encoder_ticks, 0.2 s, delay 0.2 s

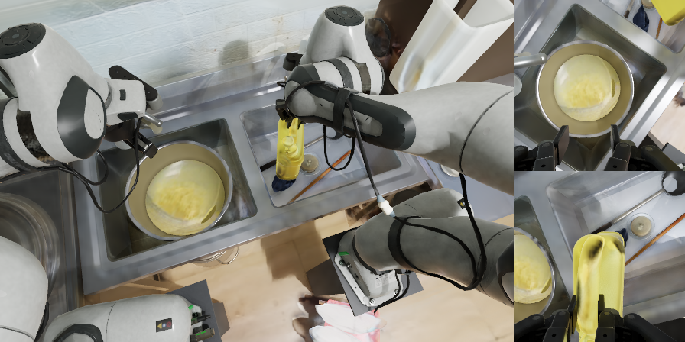R joints 6 -32 8 -153 14 125 25, 368 -191 490, 5 13 -99, -35 -93 -14, 24. L joints -10 -37 -3 -143 -7 112 45, 368 198 581, 7 -11 -99, -82 -58 1, 49. Camera -31 50 1196, 38 -13 -92, -32 -95 0
2113,1688,2135,308,2203,3468,2337,24,1938,1630,2014,415,1968,3320,2557,49

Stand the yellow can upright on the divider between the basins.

2216,1837,2168,419,2264,3504,2198,0,1938,1630,2014,415,1968,3320,2557,50
